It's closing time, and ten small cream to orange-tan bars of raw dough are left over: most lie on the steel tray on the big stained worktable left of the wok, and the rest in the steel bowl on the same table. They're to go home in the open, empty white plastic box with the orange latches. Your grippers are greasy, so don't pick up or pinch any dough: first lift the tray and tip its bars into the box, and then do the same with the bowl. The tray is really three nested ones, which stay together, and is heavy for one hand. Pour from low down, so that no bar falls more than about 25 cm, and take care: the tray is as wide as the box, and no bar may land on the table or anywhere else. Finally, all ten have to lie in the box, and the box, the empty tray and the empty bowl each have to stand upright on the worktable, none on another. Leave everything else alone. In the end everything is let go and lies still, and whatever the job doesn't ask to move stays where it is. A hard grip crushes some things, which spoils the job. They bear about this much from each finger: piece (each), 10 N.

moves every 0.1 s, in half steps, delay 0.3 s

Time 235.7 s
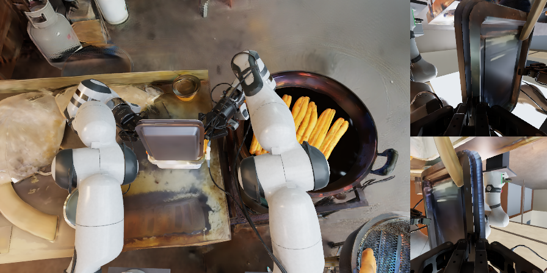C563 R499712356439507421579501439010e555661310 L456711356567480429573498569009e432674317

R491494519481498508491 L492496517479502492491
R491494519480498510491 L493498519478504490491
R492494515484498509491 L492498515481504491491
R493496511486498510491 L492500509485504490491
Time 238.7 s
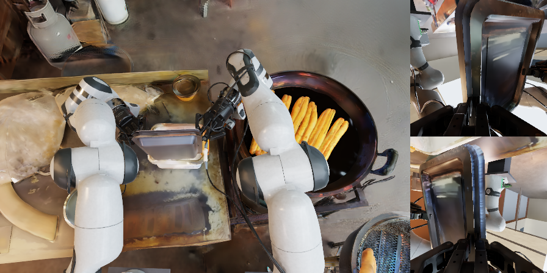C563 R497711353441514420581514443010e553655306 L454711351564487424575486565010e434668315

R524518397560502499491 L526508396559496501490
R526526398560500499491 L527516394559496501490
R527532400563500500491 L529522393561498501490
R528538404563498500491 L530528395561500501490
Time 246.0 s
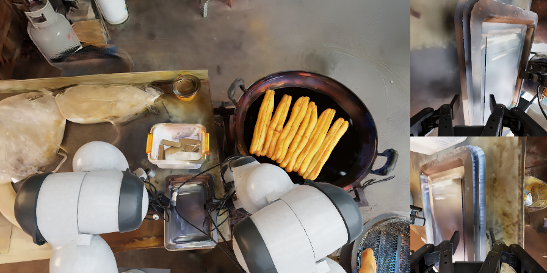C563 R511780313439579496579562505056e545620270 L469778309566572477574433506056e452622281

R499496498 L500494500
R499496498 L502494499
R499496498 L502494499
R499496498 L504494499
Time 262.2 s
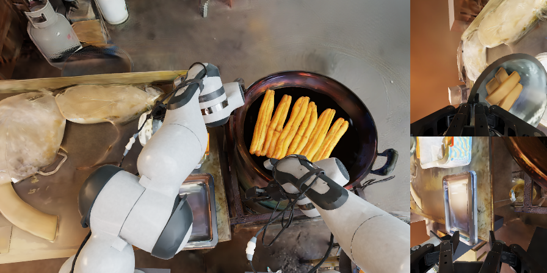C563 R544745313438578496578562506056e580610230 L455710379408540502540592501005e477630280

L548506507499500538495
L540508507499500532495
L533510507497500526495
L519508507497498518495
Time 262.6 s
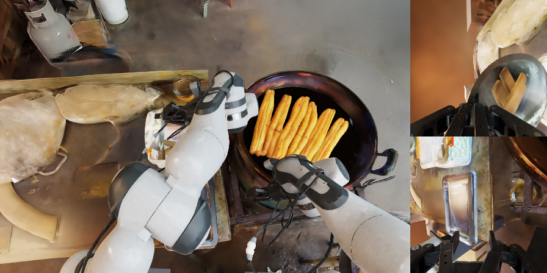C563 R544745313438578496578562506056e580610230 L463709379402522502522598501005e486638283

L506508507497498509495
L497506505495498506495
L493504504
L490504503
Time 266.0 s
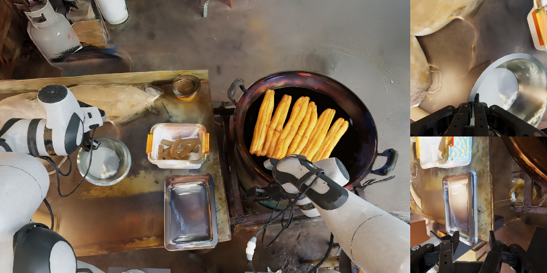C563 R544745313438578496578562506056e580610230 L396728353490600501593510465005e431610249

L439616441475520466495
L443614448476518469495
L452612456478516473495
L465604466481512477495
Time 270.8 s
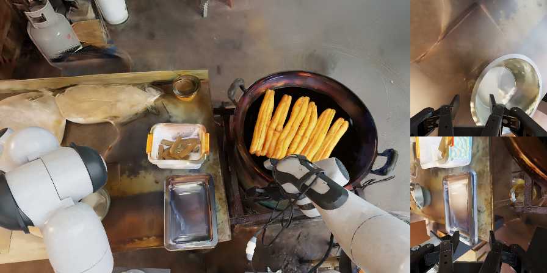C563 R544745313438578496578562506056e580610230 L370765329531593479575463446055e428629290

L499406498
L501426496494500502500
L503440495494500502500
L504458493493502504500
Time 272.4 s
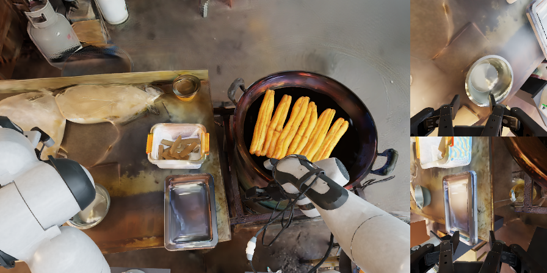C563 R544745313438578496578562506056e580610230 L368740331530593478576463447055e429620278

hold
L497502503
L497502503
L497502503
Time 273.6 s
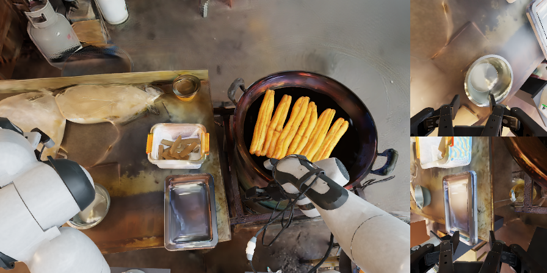C563 R544745313438578496578562506056e580610230 L368741330530593479576463447055e429620278

hold
hold
hold
hold
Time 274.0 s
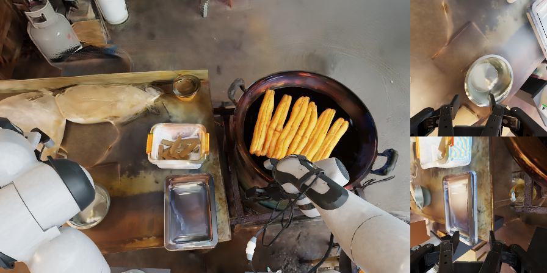C563 R544745313438578496578562506056e580610230 L368741330530593479576463447055e429620278

hold
hold
hold
hold
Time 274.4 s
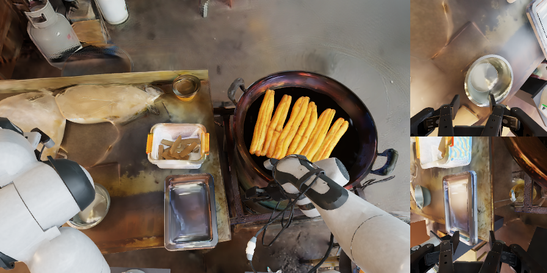C563 R544745313438578496578562506056e580610230 L368741330530593479576463447055e429620278

hold
hold
hold
hold
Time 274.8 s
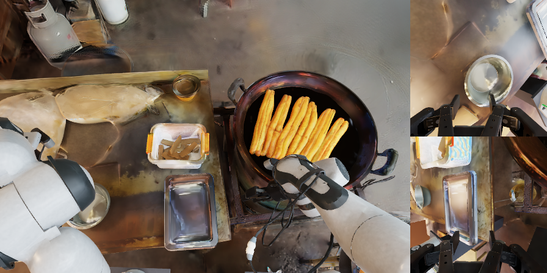C563 R544745313438578496578562506056e580610230 L368741330530593478576463447055e429620278

done
